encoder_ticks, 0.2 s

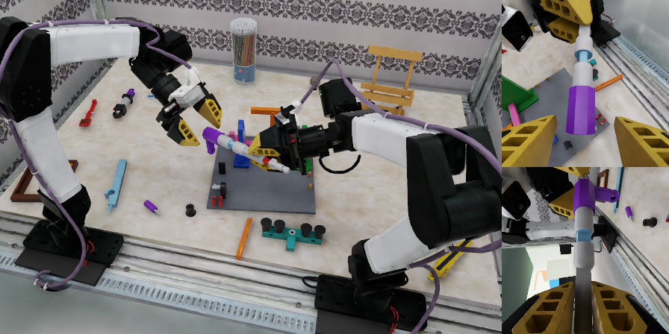R joints 27 68 39 -21 -73 40, 143 -51 205, -26 94 -23, 8 -22 -97, 14. L joints -22 90 71 -68 55 96, 201 64 192, -31 -75 -58, -88 46 -13, 55. Camera -433 -181 755, 69 17 -70, 23 -97 -1
2352,2818,2487,1815,1222,2499,14,1801,3072,2855,1279,2676,3143,55

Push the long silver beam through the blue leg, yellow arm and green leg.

2352,2818,2487,1815,1223,2499,0,1779,3053,2838,1342,2672,3107,56
